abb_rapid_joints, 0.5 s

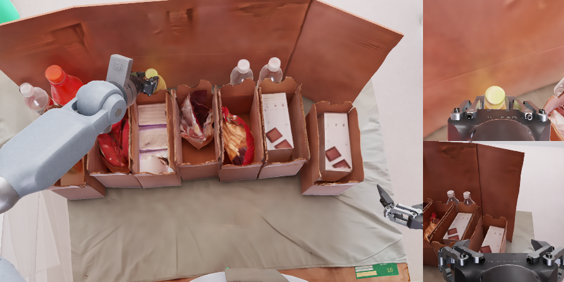R joints -116 71 70 135 26 -28 -29, 306 -338 364, 80 20 -57, 24 -97 0, 103. L joints 15 -42 41 -80 -75 27 -15, 626 228 180, 61 -20 -77, -31 -95 0, 35. Camera 119 50 1172, 31 1 -95, 2 -100 0
T_ROB_R: MoveAbsJ [-116.4,71.3,70.0,134.8,26.1,-28.5,-29.4], vmax, fine, tool0;
T_ROB_R: g_MoveTo 103.2;
T_ROB_L: MoveAbsJ [15.1,-42.5,41.1,-79.5,-75.0,26.9,-15.0], vmax, fine, tool0;
T_ROB_L: g_MoveTo 34.6;

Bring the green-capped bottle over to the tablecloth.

T_ROB_L: MoveAbsJ [13.6,-39.9,39.5,-84.3,-77.4,30.2,-17.3], vmax, fine, tool0;
T_ROB_L: g_MoveTo 0.0;
